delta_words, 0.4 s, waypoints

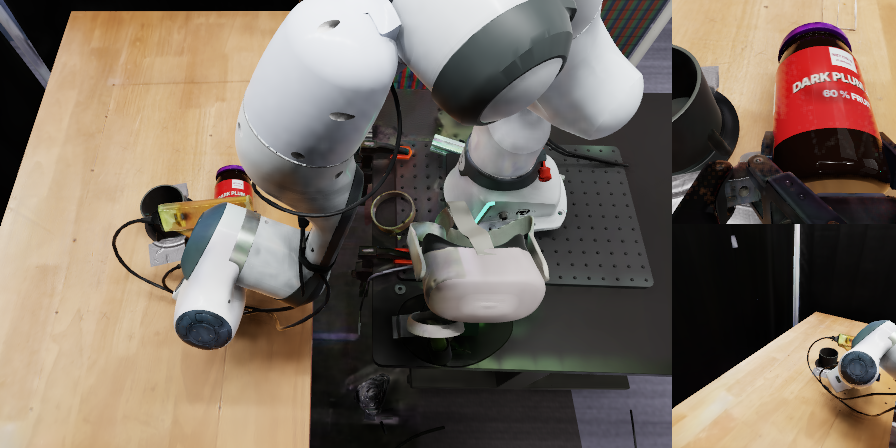R -189 824 429, -8 62 78, 99 -1 11, 72. Camera 860, 0 89 45, 100 0 0

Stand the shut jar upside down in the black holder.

R up 80 tipnear 25 tipright 2 close 40
